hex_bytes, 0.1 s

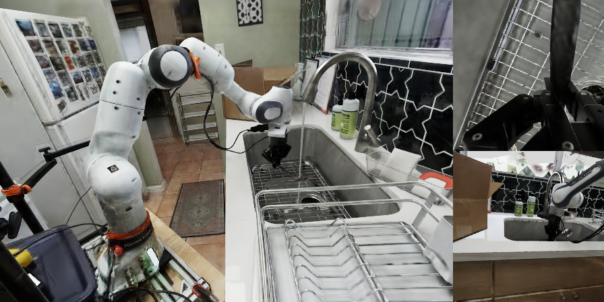R 162 521 875, -9 100 4, 91 6 41, 16. Camera 707, -5 44 90, 99 12 0

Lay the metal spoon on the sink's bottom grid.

84584A8A281A7FD81CFEB
